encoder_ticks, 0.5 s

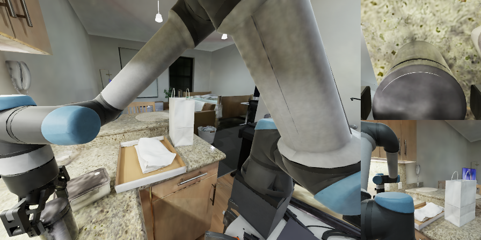R joints -122 -54 95 -131 -90 -17, 229 615 -3, 0 -1 -100, 97 -26 1, 80. Camera -130 440 323, 82 -50 -29, -52 -86 1
659,1431,3132,559,1022,1856,80

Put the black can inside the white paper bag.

660,1431,3135,557,1022,1856,76
